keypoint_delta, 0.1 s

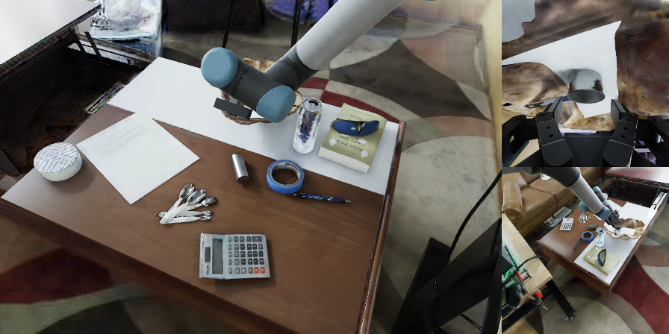R 37 586 766, 32 71 63, -90 0 45, 58. Camera 691, 2 76 65, 100 -3 0

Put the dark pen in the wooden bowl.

R495479488503500499495500503
